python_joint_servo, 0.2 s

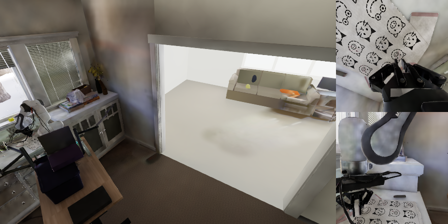R joints 12 27 13 -121 -18 149 72, 531 249 45, 6 -3 -100, 54 84 1, 20. Camera -2008 -5 1477, 63 -58 -52, -68 -73 0
arm.servo_j([0.213, 0.475, 0.227, -2.107, -0.311, 2.596, 1.264])
arm.gripper.move(0.020)

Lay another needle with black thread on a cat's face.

arm.servo_j([0.099, 0.257, 0.267, -2.205, -0.174, 2.468, 1.132])
